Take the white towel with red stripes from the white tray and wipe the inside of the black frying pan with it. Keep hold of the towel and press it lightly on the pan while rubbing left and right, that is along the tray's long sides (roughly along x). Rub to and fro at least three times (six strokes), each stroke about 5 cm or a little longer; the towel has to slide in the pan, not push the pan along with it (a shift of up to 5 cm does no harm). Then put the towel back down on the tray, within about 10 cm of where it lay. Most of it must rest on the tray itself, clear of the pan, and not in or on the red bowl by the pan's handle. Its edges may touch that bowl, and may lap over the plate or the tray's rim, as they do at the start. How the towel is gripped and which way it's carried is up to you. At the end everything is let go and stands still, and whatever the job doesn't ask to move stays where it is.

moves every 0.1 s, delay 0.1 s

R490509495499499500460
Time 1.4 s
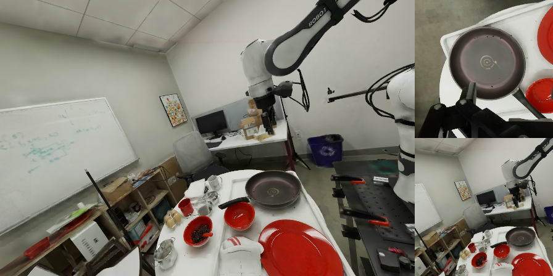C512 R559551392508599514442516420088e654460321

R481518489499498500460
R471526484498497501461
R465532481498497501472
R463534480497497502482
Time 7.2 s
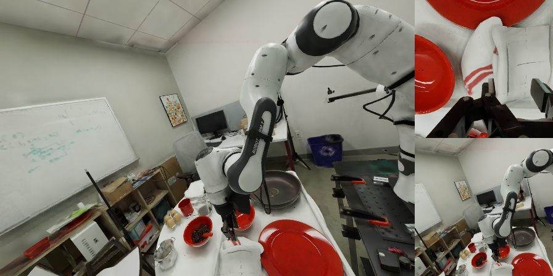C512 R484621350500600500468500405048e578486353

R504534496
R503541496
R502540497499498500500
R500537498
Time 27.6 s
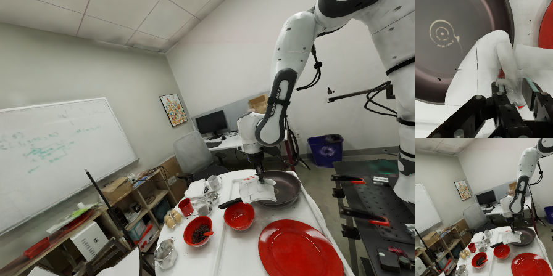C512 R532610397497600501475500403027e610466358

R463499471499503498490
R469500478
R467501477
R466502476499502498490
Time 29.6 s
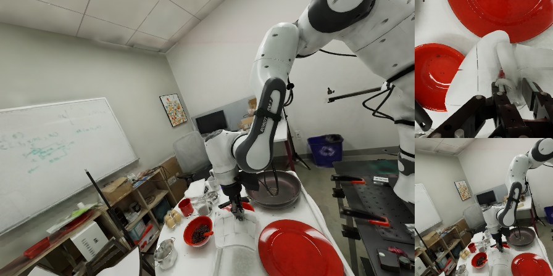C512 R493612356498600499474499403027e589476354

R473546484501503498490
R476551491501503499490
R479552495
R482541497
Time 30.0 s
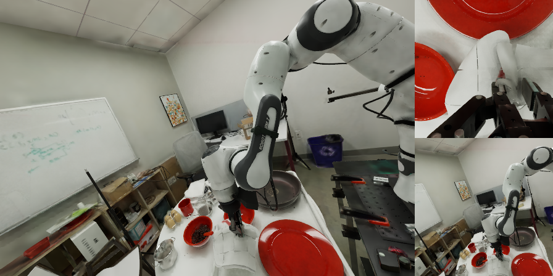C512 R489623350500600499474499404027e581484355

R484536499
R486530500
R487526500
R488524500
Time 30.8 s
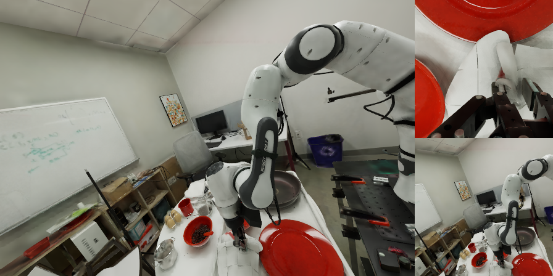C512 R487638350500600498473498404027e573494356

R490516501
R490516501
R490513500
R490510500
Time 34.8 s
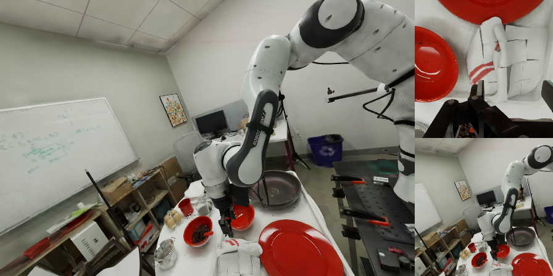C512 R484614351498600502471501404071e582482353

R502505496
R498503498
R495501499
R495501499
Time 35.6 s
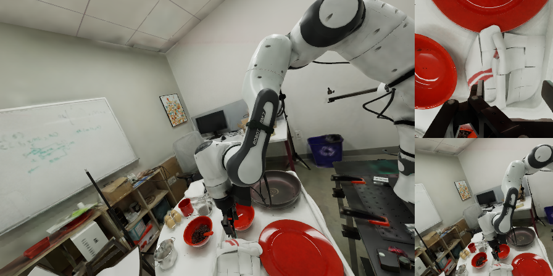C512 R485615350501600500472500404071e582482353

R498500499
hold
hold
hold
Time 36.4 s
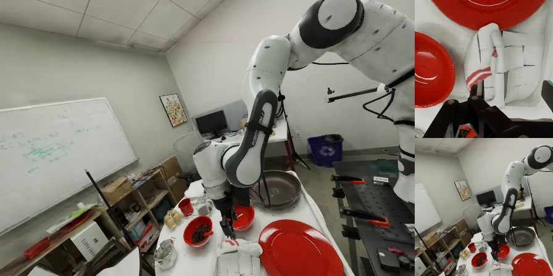C512 R484615350501600500472500404071e581482353

hold
hold
hold
hold
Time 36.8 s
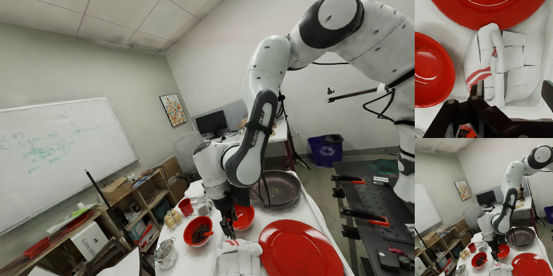C512 R484615350501600500472500404071e581482353

hold
hold
hold
hold
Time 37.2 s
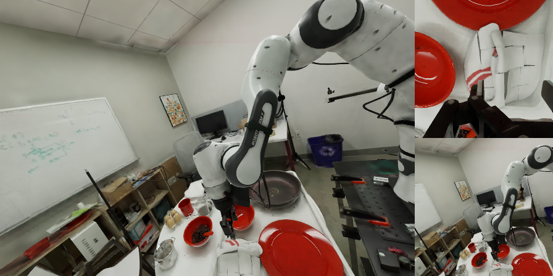C512 R484615350501600500472500404071e581482353

done
